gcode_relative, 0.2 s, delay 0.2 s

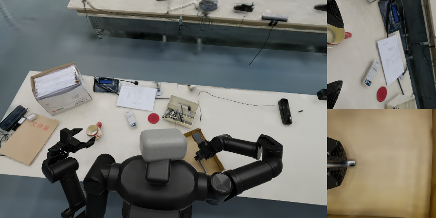R 241 -252 18, 4 3 -100, 53 -85 0, 10. L 270 447 238, 76 -30 -58, -39 -92 -4, 92. Camera -86 -15 1304, 47 3 -88, 10 -99 2

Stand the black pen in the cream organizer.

T1 G91 G1 X2.7 Y0.0 Z17.2 A0.6 B-0.7 C0.2 S0.0
